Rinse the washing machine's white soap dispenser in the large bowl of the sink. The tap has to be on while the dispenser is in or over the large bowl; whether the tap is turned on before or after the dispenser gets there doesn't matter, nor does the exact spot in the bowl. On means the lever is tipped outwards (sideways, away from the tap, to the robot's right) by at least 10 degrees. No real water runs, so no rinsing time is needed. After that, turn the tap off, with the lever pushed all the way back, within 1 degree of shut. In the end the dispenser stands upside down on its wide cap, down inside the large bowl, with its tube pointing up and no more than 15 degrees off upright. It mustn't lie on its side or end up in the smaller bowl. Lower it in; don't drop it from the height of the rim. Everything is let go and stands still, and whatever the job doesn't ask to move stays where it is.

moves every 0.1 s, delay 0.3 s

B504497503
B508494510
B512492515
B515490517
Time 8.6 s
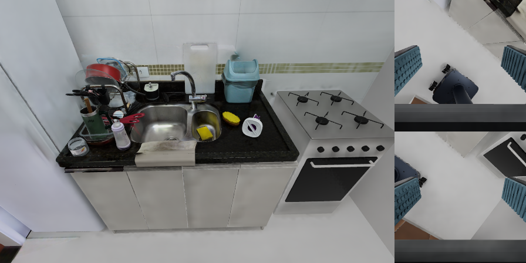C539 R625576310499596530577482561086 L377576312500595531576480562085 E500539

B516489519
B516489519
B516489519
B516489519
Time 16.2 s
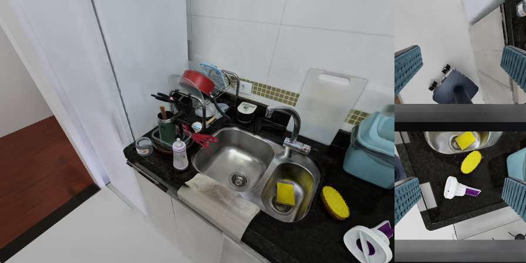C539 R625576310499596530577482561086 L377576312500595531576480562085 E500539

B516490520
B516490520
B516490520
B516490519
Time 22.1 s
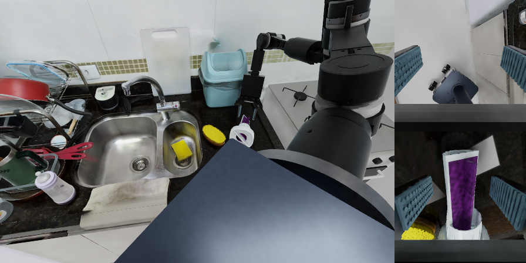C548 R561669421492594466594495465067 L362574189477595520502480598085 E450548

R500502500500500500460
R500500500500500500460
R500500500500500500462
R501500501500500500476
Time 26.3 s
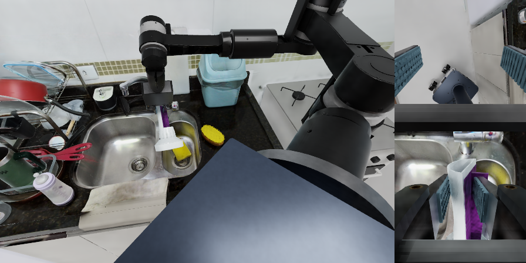C548 R451628393481582554596506526025 L362574189477595520502480598085 E450548

R440508493514491502490
R446518498514490504490
R452527501514489505490
R464538507513490505490
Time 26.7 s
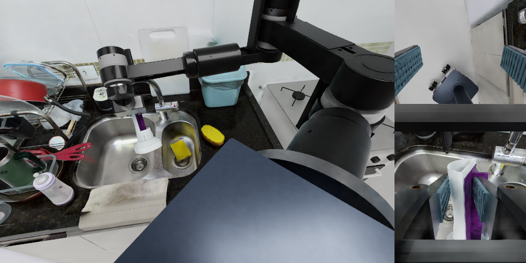C548 R428630391473570565593502536025 L362574189477595520502480598085 E450548

R473544511511491506490
R483547513510492506490
R489547515509492506490
R491546514508492505490
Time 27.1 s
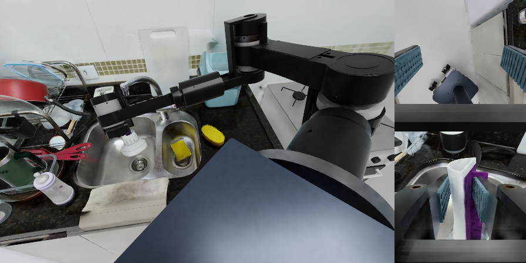C548 R412643394457554572587503550024 L362574189477595520502480598085 E450548

R492544514508492504490
R493536511507494504490
R494530508505495503490
R495520505503496502490
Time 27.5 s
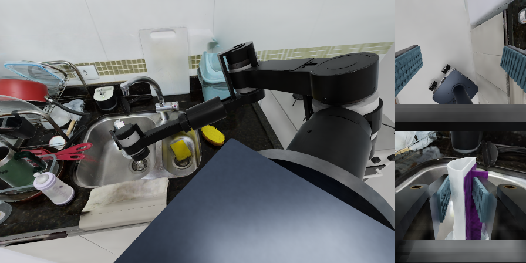C548 R407663401444539573580503560024 L362574189477595520502480598085 E450548

R497513503503498501490
R498506501
hold
hold
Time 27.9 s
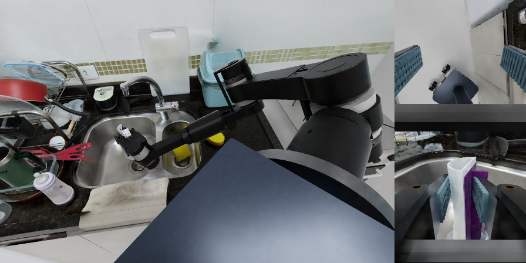C548 R405671403439534572577503564024 L362574189477595520502480598085 E450548

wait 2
R500503499
R501507499
R501513497499499500490
R501518496
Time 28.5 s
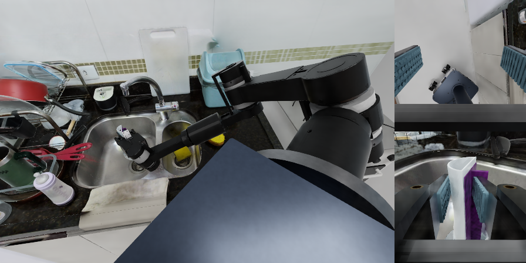C548 R405671403439534572577502564024 L362574189477595520502480598085 E450548

R501520497
R501521496
R500517497
R500513498
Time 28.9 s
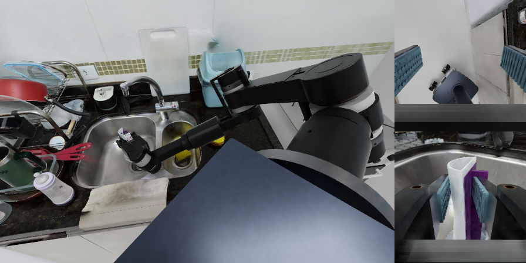C548 R405679402439534571576503564024 L362574189477595520502480598085 E450548

R500509498
R500507499
R500504500
hold
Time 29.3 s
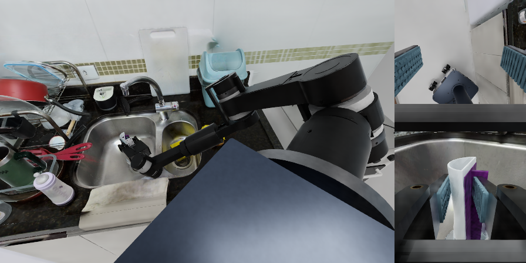C548 R405684401439534571576503564024 L362574189477595520502480598085 E450548

hold
hold
R500500500499500500540
R500500500499500500540
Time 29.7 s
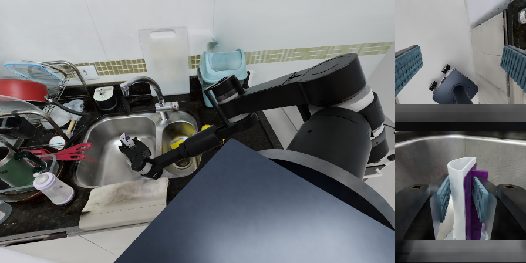C548 R405685401439534571576503564024 L362574189477595520502480598085 E450548

R500500500500500500537
R500500500500500500518
hold
hold
hold
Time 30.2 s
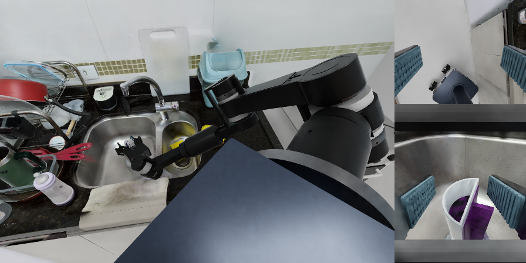C548 R405685401439535571576503564062 L362574189477595520502480598085 E450548

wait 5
R500496499
R501492498
R503483497
R504476497
R507467497
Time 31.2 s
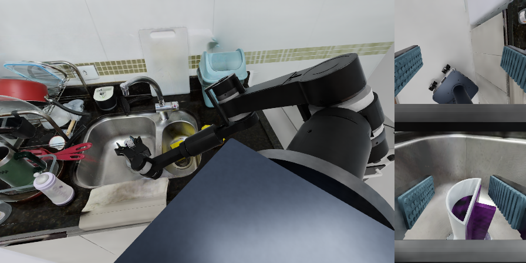C548 R405684400438535570576504565062 L362574189477595520502480598085 E450548

R509461496
R522461503496505498462
R533463507493510496462
R543469513491513495472
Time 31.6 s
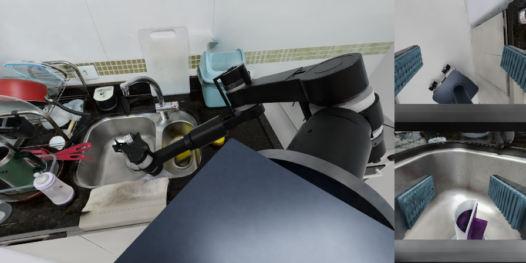C548 R407670398438535570576504565062 L362574189477595520502480598085 E450548

R549474515489515494492
R552476518489516493507
R551476516489515493500
R551477517489515494500
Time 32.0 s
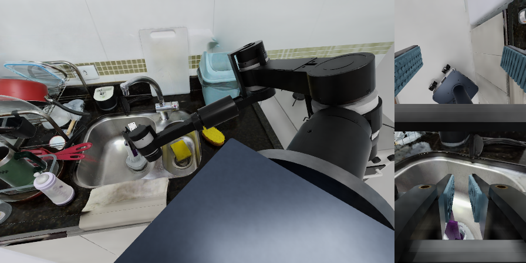C548 R427657403457551575588505547021 L362574189477595520502480598085 E450548

R551478518490515495500
R551482519491513495500
R551486520492511496500
R546491520494509498500
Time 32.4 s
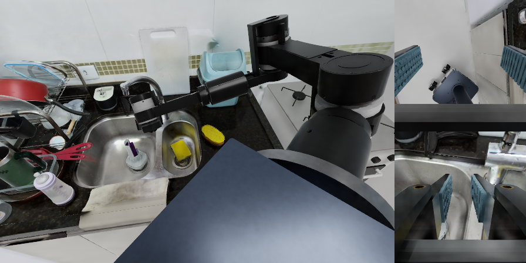C548 R446649409476564573596502529022 L362574189477595520502480598085 E450548

R542495519496507499500
R534497516497505499500
R528498513498504500500
R519499508
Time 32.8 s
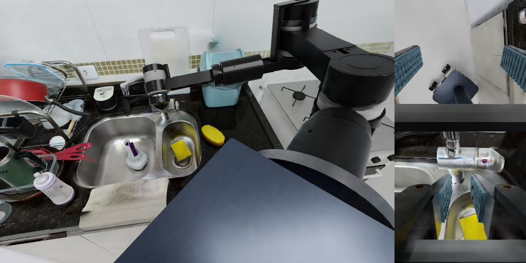C548 R466645417489572569599500516022 L362574189477595520502480598085 E450548

R513500506499501500500
R506500503
R502500501
hold
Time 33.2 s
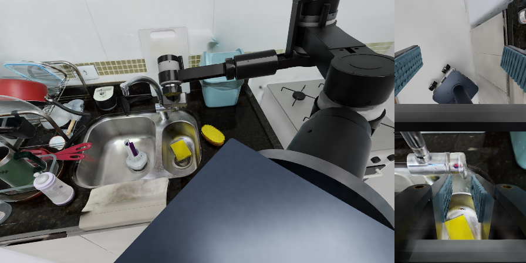C548 R475645421491573568599500512022 L362574189477595520502480598085 E450548

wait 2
R500503503
R500507506
R499513510
R499518515
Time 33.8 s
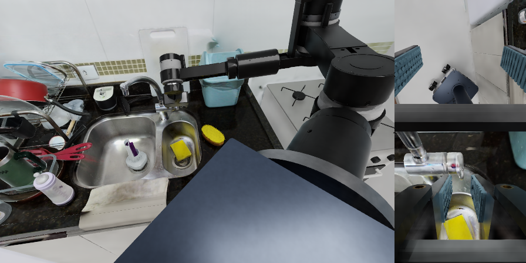C548 R475645421491573567599500513022 L362574189477595520502480598085 E450548

R499519516
R499518516
R502516514
R504514512
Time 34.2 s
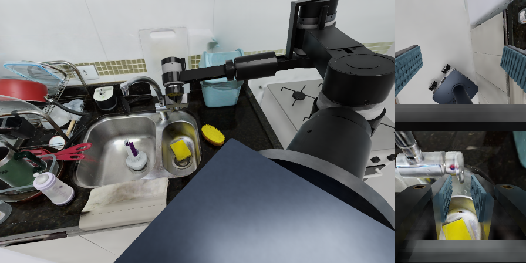C548 R475651427491573567599500512022 L362574189477595520502480598085 E450548

R509509509
R514504505
R514502504
R512502504
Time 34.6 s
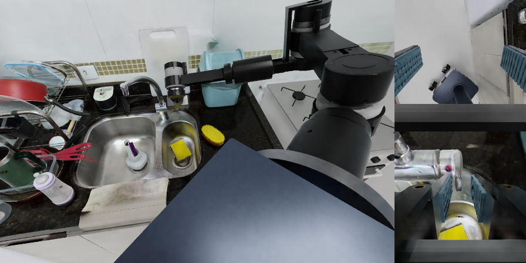C548 R476656432490573567599501513022 L362574189477595520502480598085 E450548

R507501503
R503501501
hold
hold
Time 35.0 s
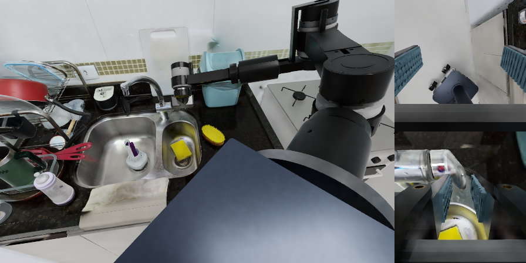C548 R480657433491573567599501513022 L362574189477595520502480598085 E450548

hold
R496499499
R491499498
R485498496
R482498496
R481498495
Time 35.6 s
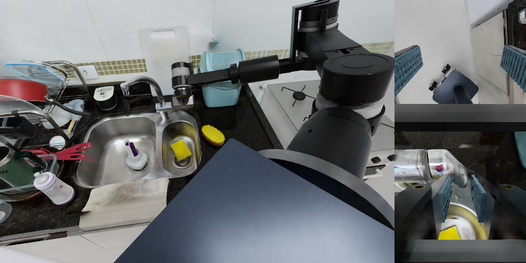C548 R479657433491573567599500513022 L362574189477595520502480598085 E450548

R482498496
R485499497
R489499498
R494499499
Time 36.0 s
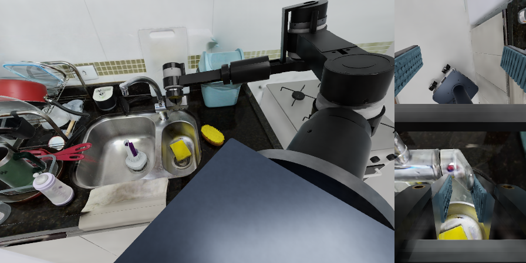C548 R473656431492573567599500512022 L362574189477595520502480598085 E450548

R497500499
hold
R498499500
R498499500
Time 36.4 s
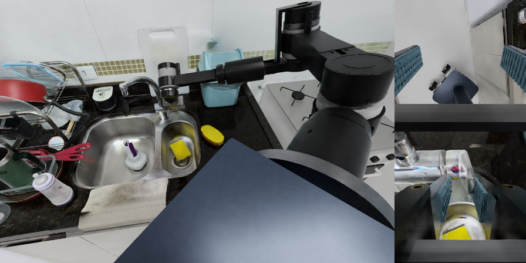C548 R471657431493574567599499511023 L362574189477595520502480598085 E450548

R498500500
hold
R498499500
R498499499
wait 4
R502499500500500500540
R505499500500500500540
R509495496500500500540
R512491494500500500532
R508484488500500500520
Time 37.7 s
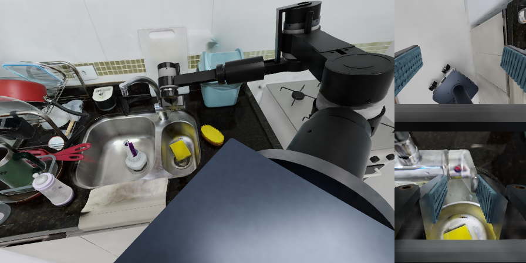C548 R471656431492574567599500512053 L362574189477595520502480598085 E450548

R505479483500500500511
R503480483
R502483486
R502488491
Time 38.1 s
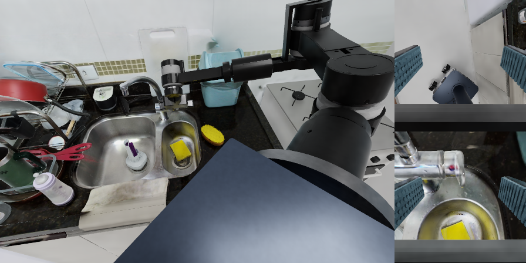C548 R474650425491574567599500513082 L362574189477595520502480598085 E450548

R501492494
R500496497
hold
hold
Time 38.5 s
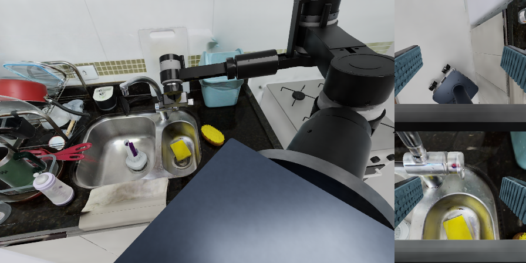C548 R475645421491573567599500513082 L362574189477595520502480598085 E450548

hold
hold
hold
hold
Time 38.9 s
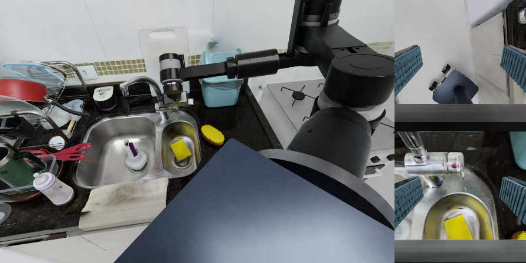C548 R475644421491573567599500513082 L362574189477595520502480598085 E450548

hold
hold
hold
hold
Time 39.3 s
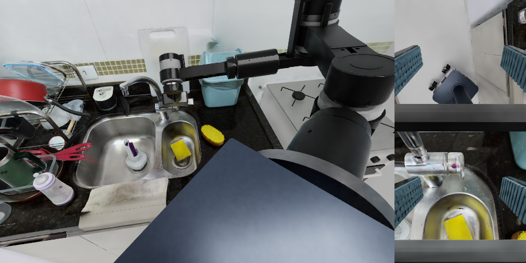C548 R475644421491573567599500513082 L362574189477595520502480598085 E450548

hold
hold
hold
hold
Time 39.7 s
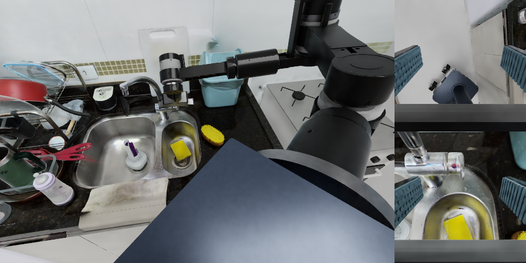C548 R475644421491573567599500513082 L362574189477595520502480598085 E450548

done
